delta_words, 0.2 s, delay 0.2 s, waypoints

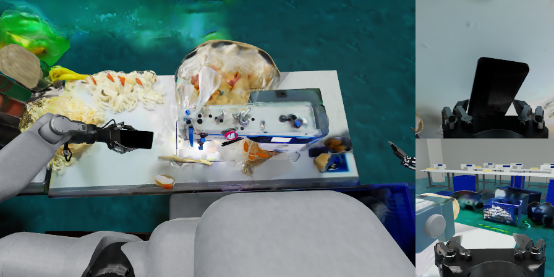R 601 715 218, -47 26 84, 87 -1 49, 88. L -284 919 268, 60 79 13, -12 -7 99, 76. Camera 945, 0 96 28, 100 0 0

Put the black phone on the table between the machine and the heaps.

L left 4 down 10 tipnear 1 close 13
